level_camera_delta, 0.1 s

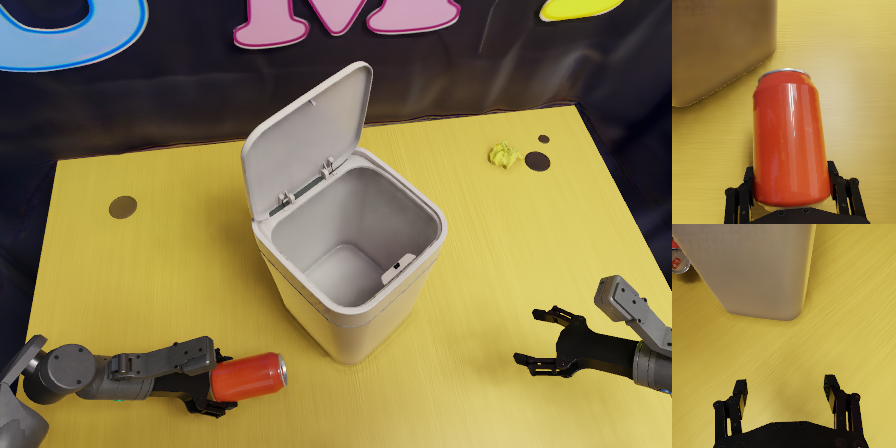R 288 718 233, -71 57 41, 53 6 84, 72. L -175 823 191, 69 71 13, 20 -1 -98, 64. Camera 891, 0 86 51, 100 0 0

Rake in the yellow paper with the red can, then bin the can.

R487502494501496501500 L507499496500501499495
